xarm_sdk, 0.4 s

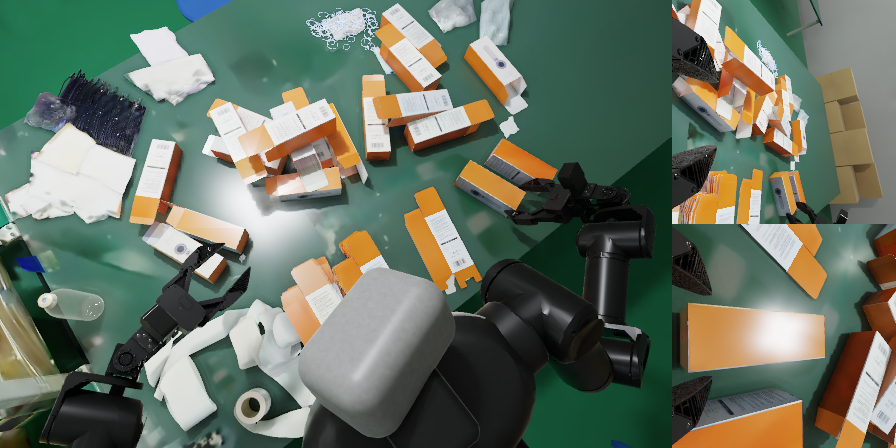R 154 -583 51, 60 22 -77, 32 -95 -1, 80. L 381 90 315, 27 -91 -32, -95 -20 -24, 63. Camera 133 29 1091, 23 -17 -96, -59 -81 0
right.set_servo_cartesian([154.3, -582.6, 51.1, -179.0, -39.8, 18.3])
right.set_gripper_position(732)
left.set_servo_cartesian([381.4, 89.9, 315.3, -143.0, -66.7, -113.0])
left.set_gripper_position(578)

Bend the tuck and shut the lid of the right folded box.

right.set_servo_cartesian([135.2, -586.2, 134.4, -180.0, -39.7, 18.9])
right.set_gripper_position(739)
left.set_servo_cartesian([381.2, 90.0, 315.1, -143.1, -66.7, -113.0])
left.set_gripper_position(570)
